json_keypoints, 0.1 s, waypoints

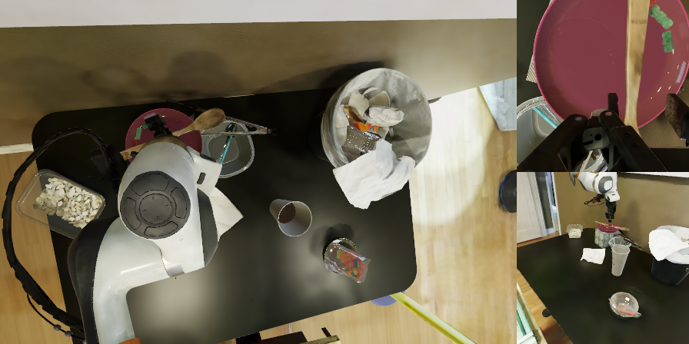R 810 174 215, 27 6 -96, 90 33 28, 46. Camera 761 100 821, -6 -20 -98, -7 -98 21
{"arm": {"points": [777.1, 166.4, 330.3, 779.7, 163.0, 205.9, 839.7, 185.0, 224.3]}}

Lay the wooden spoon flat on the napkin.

{"arm": {"points": [786.1, 172.2, 291.9, 790.6, 168.5, 167.7, 849.6, 190.0, 186.5]}}
